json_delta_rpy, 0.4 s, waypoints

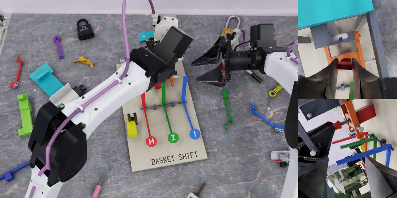R 449 -131 121, 19 91 -36, -33 -29 -90, 60. L 465 -19 132, 72 -2 -70, -5 -100 -2, 22. Camera 5 6 868, 42 1 -91, 0 -100 -1

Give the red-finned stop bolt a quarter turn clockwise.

{"right": {"position": {"x": 0.1, "y": 0.0, "z": -0.2}, "grip": 0.69}, "left": {"position": {"x": -4.9, "y": 3.0, "z": -3.3}, "rotation": {"roll": -1.1, "pitch": -3.7, "yaw": 12.7}, "grip": 0.00}}
